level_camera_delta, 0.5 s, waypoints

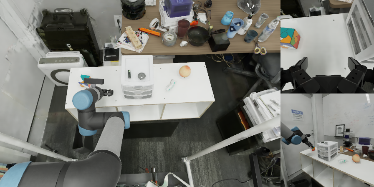R -217 890 467, 7 81 58, 100 -2 -9, 85. Camera 1303, 0 89 45, 100 0 0

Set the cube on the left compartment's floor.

R357537566513510500501
